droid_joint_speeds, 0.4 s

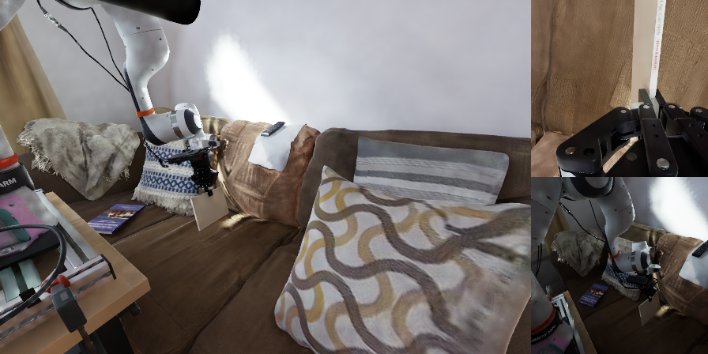R joints 11 43 -7 -123 -34 157 24, 499 -1 184, -7 -31 -95, -24 93 -28, 7. Camera 26 -636 585, 73 55 -40, 60 -80 -1

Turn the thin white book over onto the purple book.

[-0.26, -0.12, 0.33, -0.22, 0.20, 0.06, -0.27, 1.00]
